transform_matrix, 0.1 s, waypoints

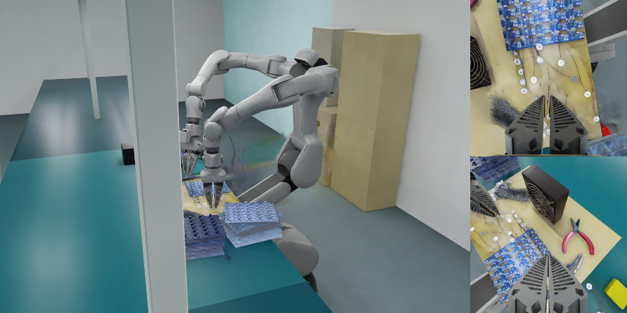R 552 -80 61, 21 28 -94, 74 -68 -3, 0. L 508 181 18, 0 0 -100, -97 24 0, 12. Camera 961 1687 809, -32 -88 -34, -94 34 0
right matrix: 0.642 0.737 0.212 0.552 0.683 -0.675 0.279 -0.080 0.348 -0.034 -0.937 0.061; gripper: 0.000
left matrix: -0.244 -0.970 0.000 0.508 -0.970 0.244 -0.002 0.181 0.002 0.000 -1.000 0.018; gripper: 0.012

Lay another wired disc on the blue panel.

right matrix: 0.529 0.828 0.184 0.530 0.763 -0.559 0.324 -0.082 0.372 -0.031 -0.928 0.061
left matrix: -0.243 -0.970 0.001 0.508 -0.970 0.243 -0.002 0.180 0.002 -0.002 -1.000 0.015; gripper: 0.002
